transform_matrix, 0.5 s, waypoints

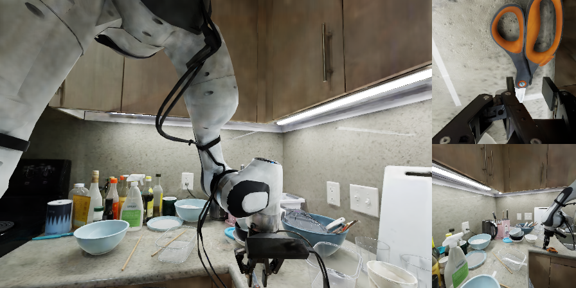R 505 -218 33, 16 8 -98, -41 91 1, 38. Camera -23 -292 374, 93 37 8, 37 -93 3
matrix: -0.898 -0.411 0.159 0.505 -0.403 0.912 0.080 -0.218 -0.178 0.008 -0.984 0.033; gripper: 0.038

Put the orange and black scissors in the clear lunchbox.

matrix: -0.891 -0.427 0.155 0.511 -0.421 0.904 0.076 -0.216 -0.173 0.003 -0.985 0.013; gripper: 0.037
